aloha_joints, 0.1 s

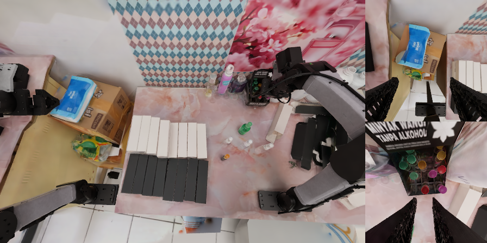R joints 9 111 94 -54 5 16, 440 -347 119, 32 -4 -95, -15 -99 0, 30. L joints 13 76 99 -84 6 10, 274 445 314, 49 1 -87, 1 -100 0, 94. Camera 67 -3 705, 36 3 -93, 3 -100 -2
[0.219, 1.331, 1.734, -1.466, 0.107, 0.174, 1.00, 0.156, 1.942, 1.638, -0.945, 0.094, 0.278, 0.32]

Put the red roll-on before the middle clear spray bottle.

[0.219, 1.331, 1.734, -1.466, 0.107, 0.174, 1.00, 0.155, 1.952, 1.625, -0.922, 0.094, 0.276, 0.32]
